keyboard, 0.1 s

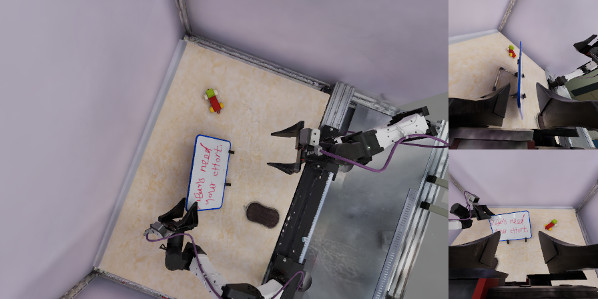R 152 757 34, -98 12 15, 17 16 97, 88. L -135 937 -164, 15 -5 99, 76 -64 -15, 60. Camera 1126, 0 100 4, 100 0 0

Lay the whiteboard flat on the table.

R> a5 f5 w5 k3 q2 l1 L> x40
